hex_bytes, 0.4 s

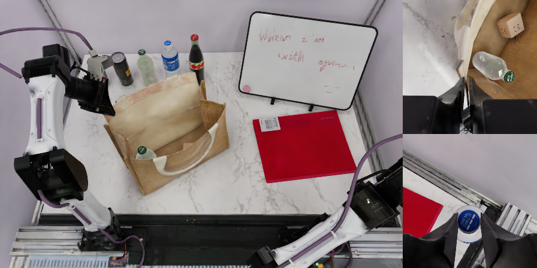R 485 737 265, 76 44 47, 52 0 -85, 29. L -296 730 490, 50 81 30, 81 -33 -48, 7. Camera 970, -3 87 48, 100 4 0

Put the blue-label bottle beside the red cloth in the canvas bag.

8058037F8800800800FFF800800800800800800FFF
